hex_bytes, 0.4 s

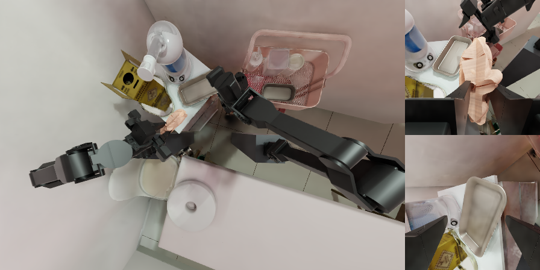R 5 505 190, -39 70 60, 44 72 -54, 86. L -170 395 15, 56 67 48, 65 -1 -76, 19. Camera 709, -11 99 -4, 99 11 0

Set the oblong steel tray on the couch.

63A95E8467C97579BC000800800800800800800FFF
